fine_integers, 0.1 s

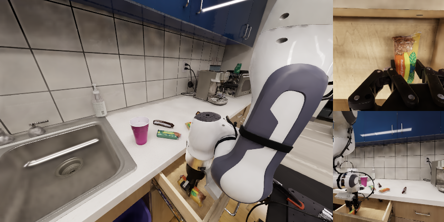R 423 116 75, 0 1 -100, 2 100 1, 43. Camera 313 381 553, 65 -63 -42, -68 -73 3
42272,11623,7500,-299,-31380,-171,4267

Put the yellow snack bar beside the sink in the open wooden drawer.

42768,11881,6032,-713,-31385,-4,223
